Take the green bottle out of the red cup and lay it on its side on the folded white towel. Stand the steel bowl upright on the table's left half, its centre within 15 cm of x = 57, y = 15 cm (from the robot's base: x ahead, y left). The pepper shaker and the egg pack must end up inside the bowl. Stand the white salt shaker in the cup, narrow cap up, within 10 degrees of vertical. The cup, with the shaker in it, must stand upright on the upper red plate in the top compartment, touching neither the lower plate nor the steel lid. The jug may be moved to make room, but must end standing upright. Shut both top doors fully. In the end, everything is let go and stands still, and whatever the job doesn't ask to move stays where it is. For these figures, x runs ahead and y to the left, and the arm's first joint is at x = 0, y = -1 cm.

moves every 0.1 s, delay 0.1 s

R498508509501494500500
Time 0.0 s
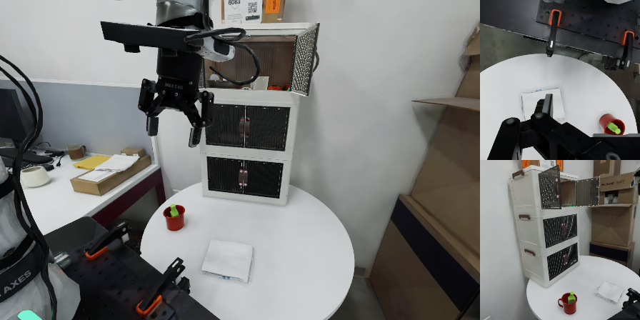C523 R467532339485598487406489531087e403432260

R495517518501489500500
R493526528502483501500
R492532535502479501500
R492535537502477501493
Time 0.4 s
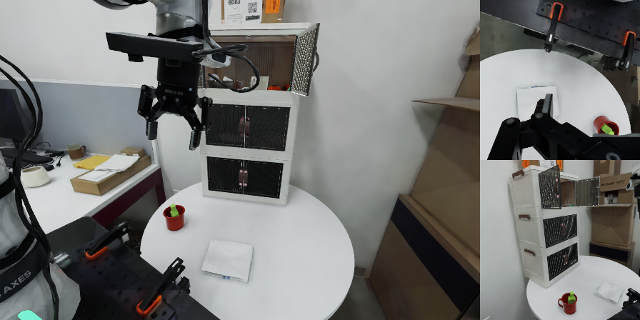C523 R465536343486598487403489521087e406431262

R492535539502477501493
R491535539503477502494
R491535539503477502500
R491534540504477503500
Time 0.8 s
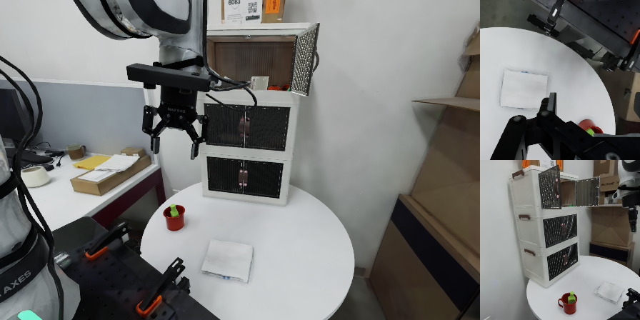C523 R462546353489598485401488498080e414427271

R492534540504478503500
R493533541505478504500
R494533542505478504500
R495534542506478505500
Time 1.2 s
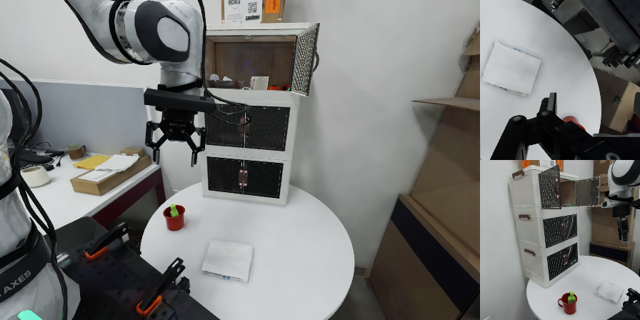C523 R459556362490599486404487475080e420425284

R495534542506479505500
R495535542507479506500
R496536541508479507500
R497536541508479507500
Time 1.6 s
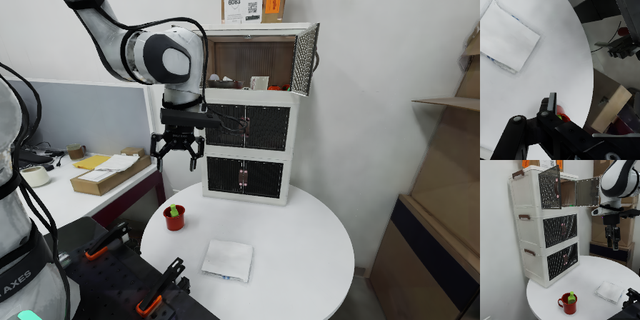C523 R455566374486599490414483451080e425425300

R498537541508480508500
R498537541509480508493
R498538542510480508493
R497539542510480509495
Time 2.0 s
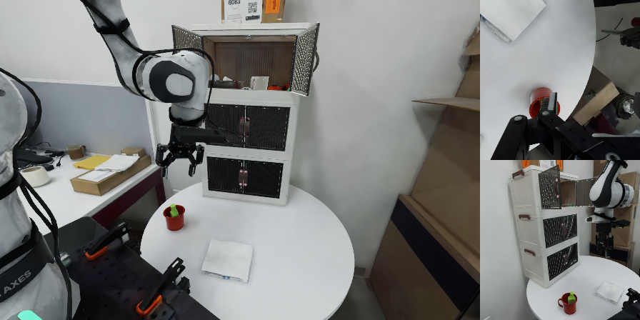C523 R452575382480598494425481436076e428427313

R496539542511480510500
R496540542511480511493
R498540541512481511493
R498540541512481512493
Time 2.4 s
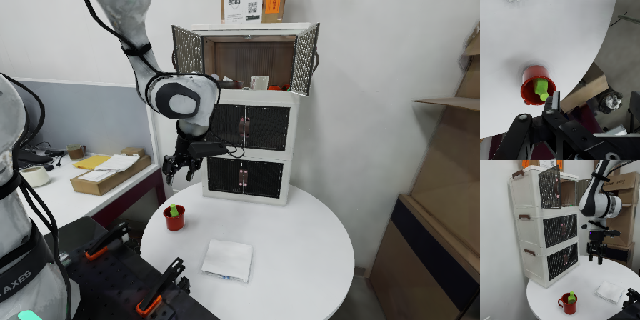C523 R449587393469595499444481419066e432435330

R498540541513482514500
R496539541513482515493
R494539541513482517493
R494538541513482518495
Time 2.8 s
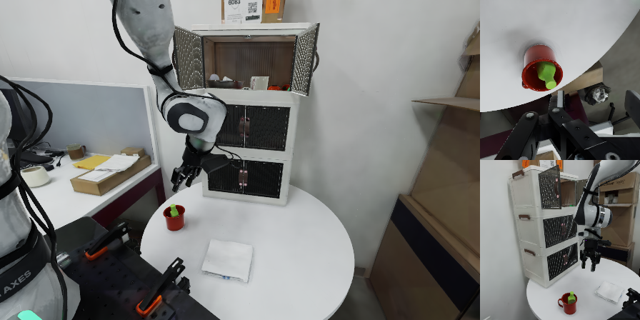C523 R447598402457590502463484408059e439445342

R493537542513482518500
R496527534510487514500
R496525532510489513493
R495521530509490512493
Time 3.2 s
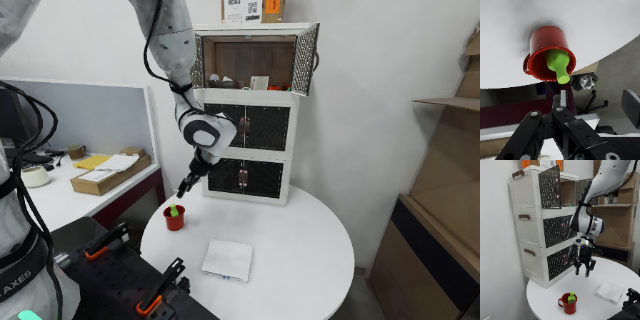C523 R445607409446584502478488403059e447455349

R494519529509490511494
R496514524508493509500
R498513521507493508500
R498510518506494508500
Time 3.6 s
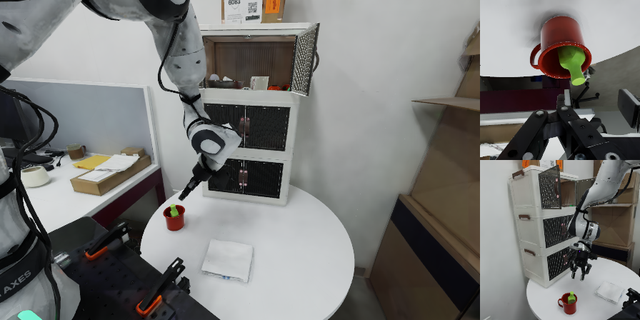C523 R443613415439579501488493401052e452464354

R499508516506494507500
R499507515505495507500
R500506513504495506500
R500506512504495506500
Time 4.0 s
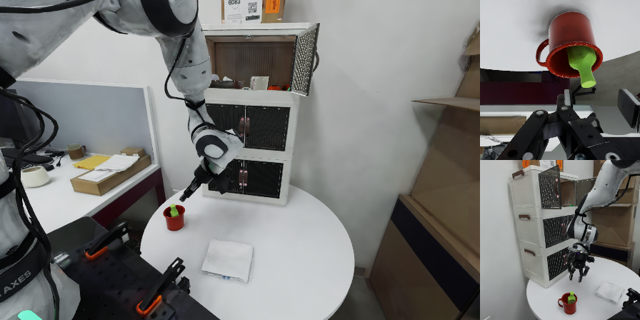C523 R442616418435576501493496400052e454469356

R500506511504495505500e518519499
R501505509504495505500e518516497
R501503507503497504500
R503501505502498503500
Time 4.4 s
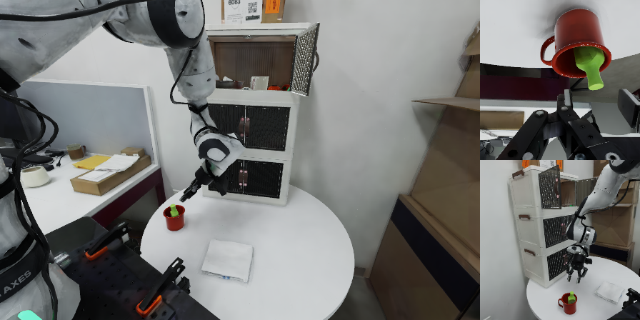C523 R442618420432573501496498400052e457473356

R503499503502498502500
R502497503502498502500
R501497503502498502500
R501497502501498502500
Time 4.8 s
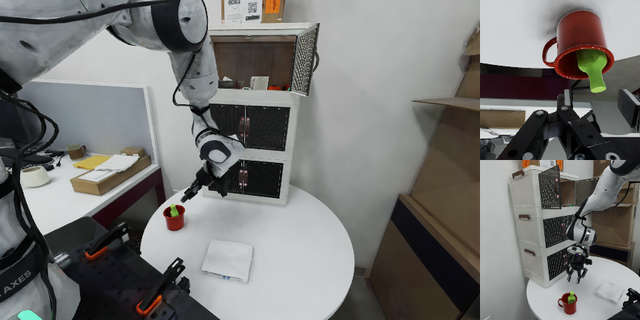C523 R442618421431573502497499400052e458474356

R502498501
R502499501
hold
hold
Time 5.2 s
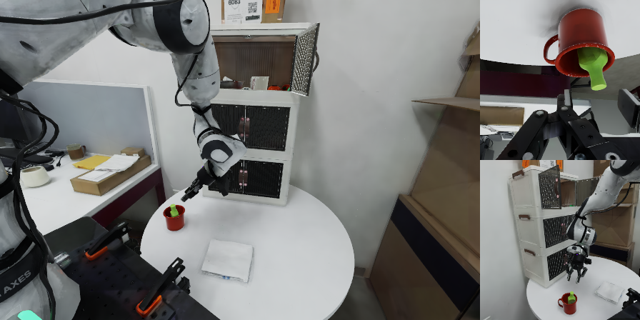C523 R442617421430572501498499400052e459475356

hold
hold
hold
hold
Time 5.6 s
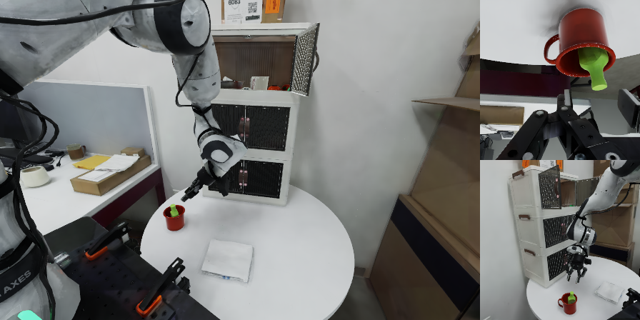C523 R442618421430571501498500400052e460475356

hold
R489508493
R480515487
R475520483
R475523486
R478521491501501497500e503506500
R482518495502502497500e504506499
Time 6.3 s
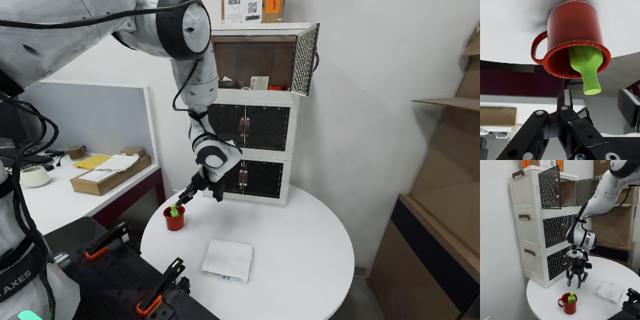C523 R436622417429570499500498400052e460477357

R488512497502502498500
R493510497501502498500
R496509497
R496510497501501497500
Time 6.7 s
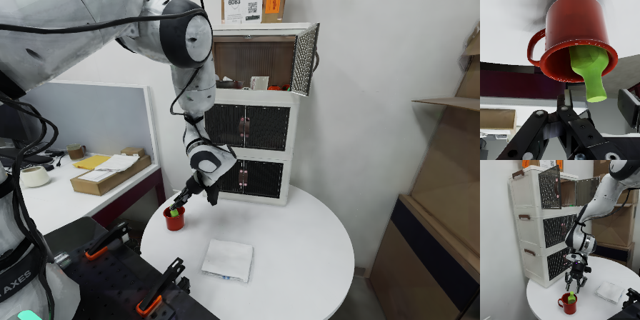C523 R431626417429570500499499400052e460479357

R495510497e508505497
R494511497e509505496
R494510497
R496509497499503498500
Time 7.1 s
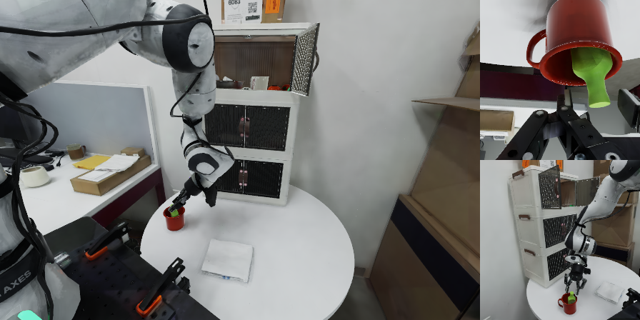C523 R429628417429571500501501400052e462481357

R498507497499503498500
R499505498499503498500
R500503498499503497500
R501503498499502497500
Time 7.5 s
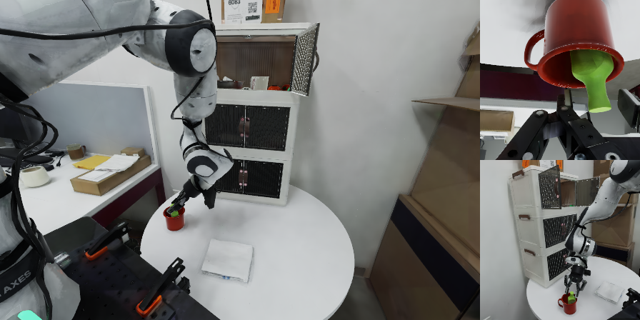C523 R428629417429570500500501400052e463482357

R501503498499502497500
R501503498499502497500
R500502497499502498500
R500501497
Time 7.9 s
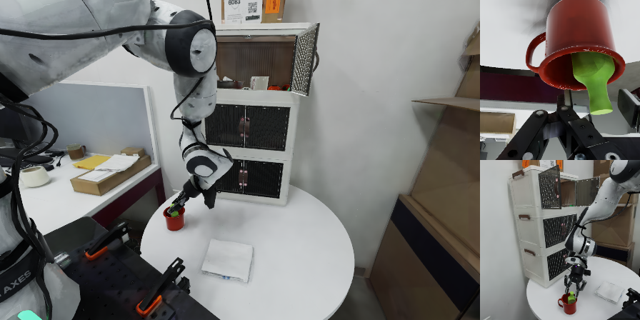C523 R428630417430571501499501400052e463482357

R500499497
R501499498
R501498499
R501498500
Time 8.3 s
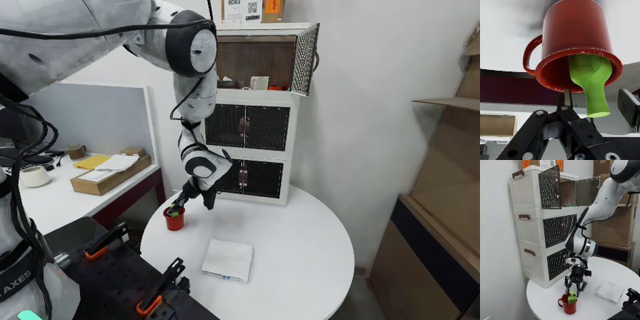C523 R428631417430572501498500400052e463482356

R500498500
R500498500
R500498500500500500460
R500498500500500500460
R500498500500500500460
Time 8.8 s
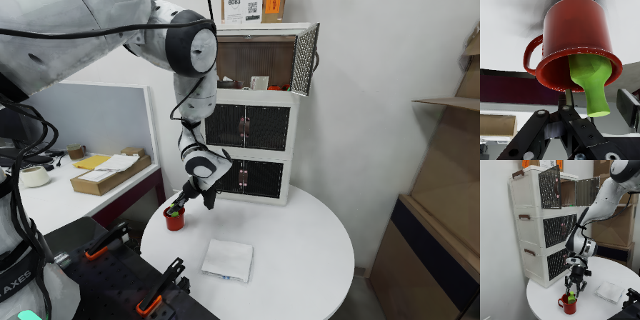C523 R428630417430572502498500400040e463482356

R500499499499500500460
R500499499499500500470
R500500499500500500477
R499501499500499500478
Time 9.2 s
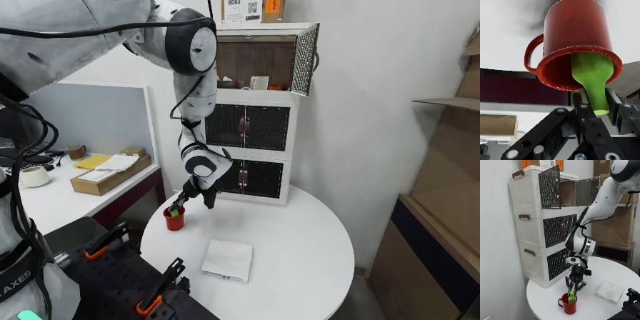C523 R428630417431572502498500400022e463482356

R500501499500499500478
R500500500500500500478
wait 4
R500486500
R500472500
R500450500
R499431500
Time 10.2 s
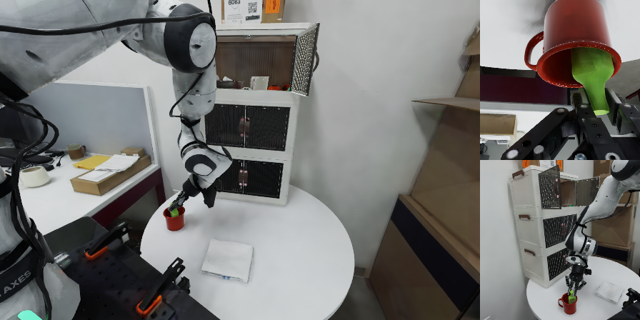C523 R429627417431572501498500400022e462479355

R502430496498502497490
R507437491496504493490
R513460485493507487490e478451480
R518481480491508483490e475462487
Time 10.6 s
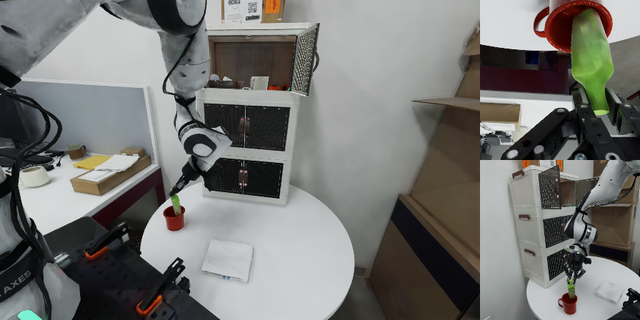C523 R431610418434576502496499400022e458465351

R523498479489509478490
R525507480489510476490
R525508483489510475490
R526507485490510475490
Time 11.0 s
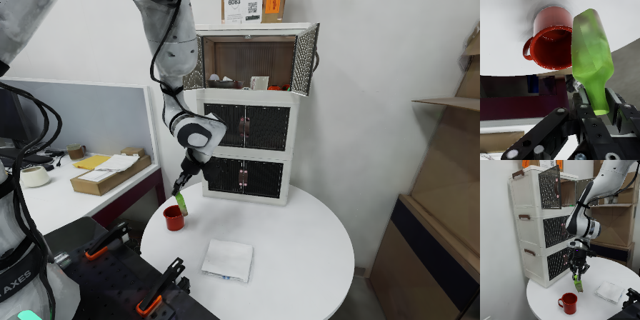C523 R438609411453588497484489402022e449456349

R527506485490511474490
R529506486490511474490
R529507485490511474490
R530509486491511475490
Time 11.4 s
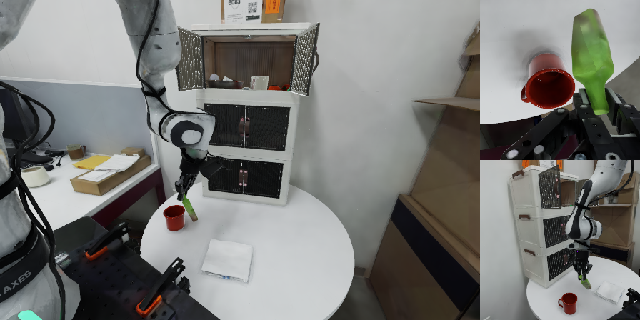C523 R445611407473596491473484405022e440453351

R531511486491511475490
R532514486491511475490
R534519486491510475490
R536524487491510474490
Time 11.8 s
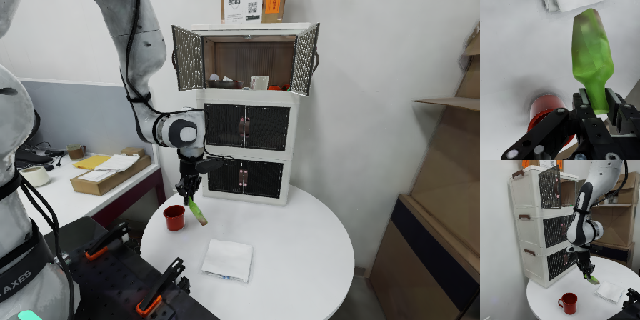C523 R454612401495598482459482411022e429453354

R538530486491510474490
R541533488491509474490
R542536490491509474490
R544538492491508475490
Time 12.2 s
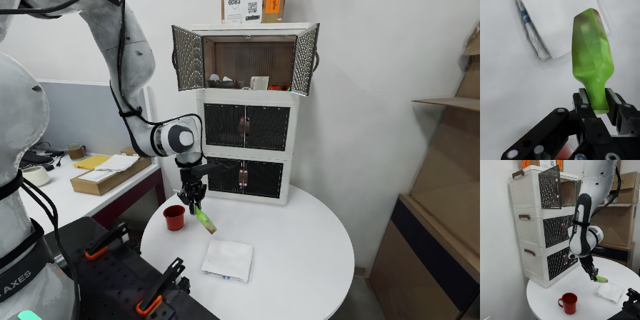C523 R462618394515595472445484418022e417460360

R544539492491508475490e470563530
R544539492490508476490
R543539491490508476490
R542537492490507478490
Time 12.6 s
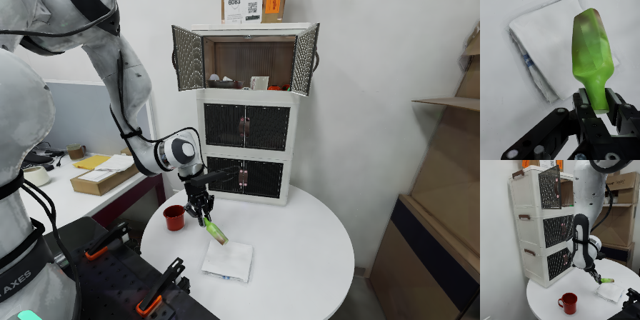C523 R473627388532587462435491425022e409474367

R533529497492504483490
R527528500494503485490
R522527502495502488490
R518524503496502490490
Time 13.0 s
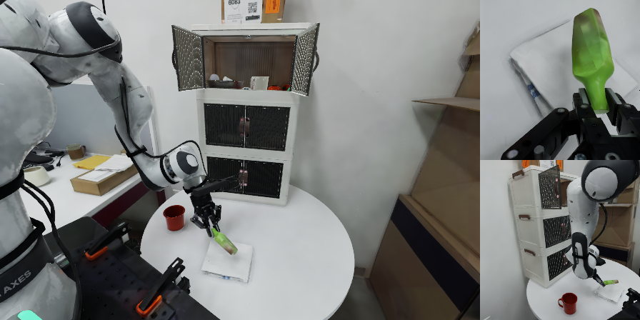C523 R481635385542578454429496429022e405487371

R515523503496501492490
R512521504497501493490
R509519504497500494490
R507515504498500496490
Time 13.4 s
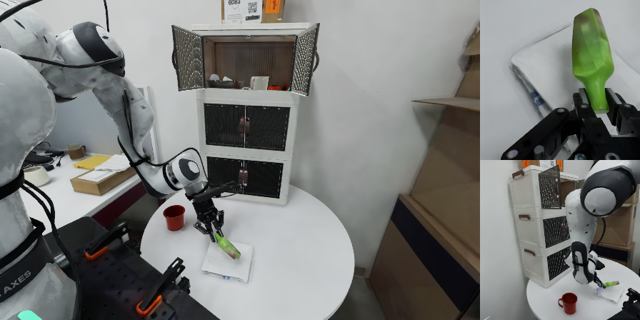C523 R484641384546574451428499431022e404495372

R506514504498500497490
R505513504498500497490
R504514504
R504515504
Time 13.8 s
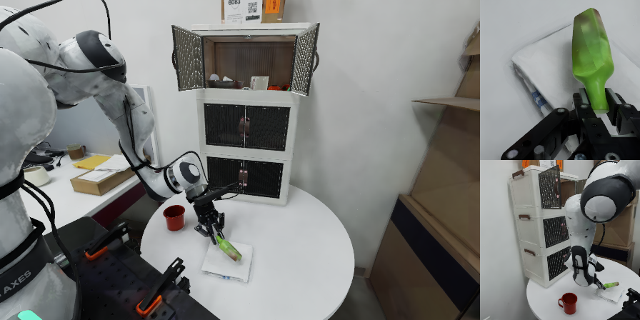C523 R485643384547573451428499430022e404499372

R503515503
R502512503499500499525
R502510502499501499525
R501509503499501499525
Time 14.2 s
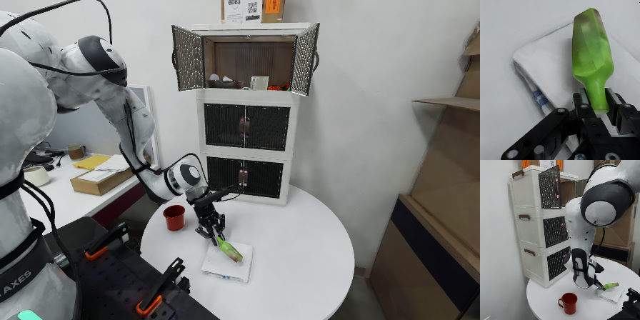C523 R485645384548573451428500430026e404501373

R501508503499501499516
R501508503499501499508
R501507502
R501506501
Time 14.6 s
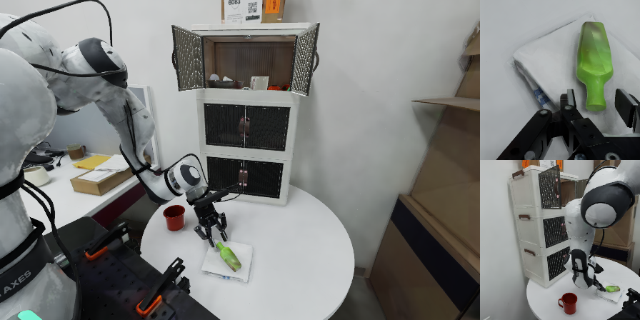C523 R485646385549572450428500430047e404503373

R500504500
hold
hold
hold
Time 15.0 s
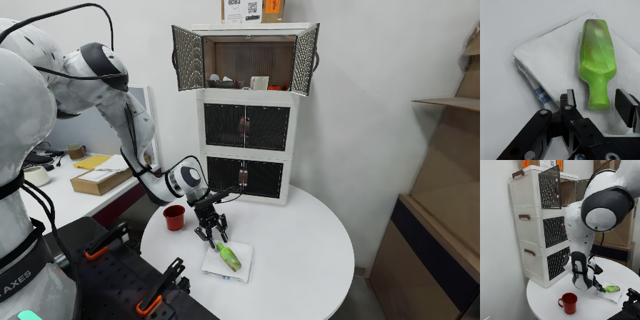C523 R486647385549571450428500430047e404504373

hold
R498499499
R498499499
R498499500
R498499500
R498499500
R498499500
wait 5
R500499498
R500499498
hold
hold
hold
hold
